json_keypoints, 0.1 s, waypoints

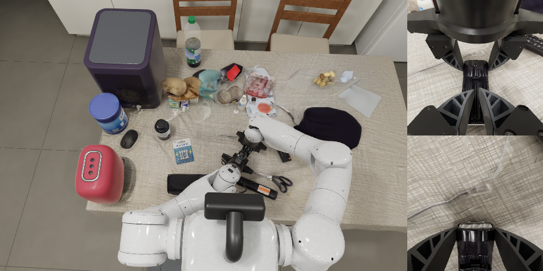R 438 -131 19, 5 -1 -100, -49 -87 -1, 47. L 385 -103 44, 64 -36 -68, -49 -87 0, 16. Camera -24 59 1234, 39 2 -92, 5 -100 0
{"right": {"points": [432.1, -129.8, 138.7, 454.2, -102.4, 19.3, 421.5, -160.3, 18.5]}, "left": {"points": [308.3, -59.5, 125.3, 376.6, -118.7, 44.3, 394.3, -87.0, 44.3]}}

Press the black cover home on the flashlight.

{"right": {"points": [432.2, -129.3, 138.9, 449.5, -109.8, 19.2, 425.4, -152.3, 18.8]}, "left": {"points": [310.0, -59.1, 123.4, 378.8, -118.1, 42.8, 396.3, -86.6, 42.7]}}
